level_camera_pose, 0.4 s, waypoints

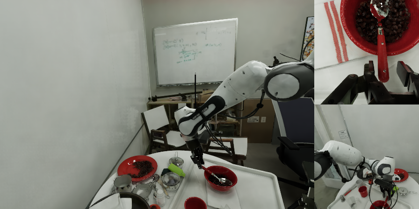R 211 564 745, 29 94 -19, -49 -2 -87, 38. Camera 661, -2 25 97, 100 7 0
R553641436529594481451498413038

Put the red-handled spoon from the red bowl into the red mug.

R554644436529594484451500413000
